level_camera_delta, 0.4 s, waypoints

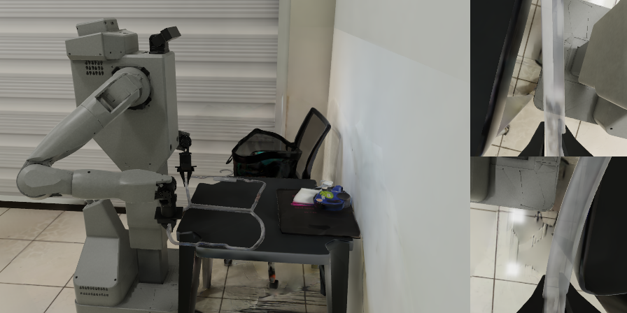R -253 823 1420, -3 97 25, 100 2 3, 11. L -239 821 1848, 3 93 -36, -99 -3 -17, 12. Camera 830, 0 34 94, 100 0 0

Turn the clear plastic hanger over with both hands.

R497501501500500502492 L502500499499499500488
